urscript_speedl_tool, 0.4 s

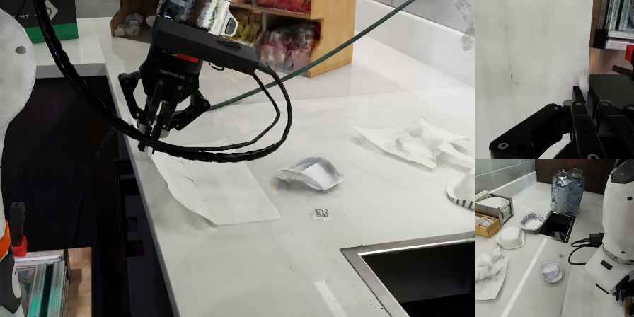R -124 329 851, -33 94 -12, -90 -35 -27, 9. Camera 395, 0 38 92, 100 0 0

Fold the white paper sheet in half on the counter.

speedl(in_tool([0.001, -0.055, -0.079, -0.71, 0.01, -0.01]), a=5)
rq_move(255)
